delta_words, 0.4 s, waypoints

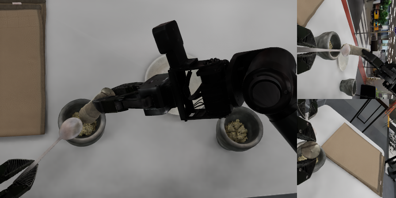R -10 731 284, -77 62 13, 54 53 66, 34. L -151 801 154, 70 27 67, 69 0 -72, 9. Camera 915, 11 92 37, 99 -12 0

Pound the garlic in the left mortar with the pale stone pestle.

R right 0 tipaway 0 close 34 L right 18 up 13 away 12 tipaway 0 close 9
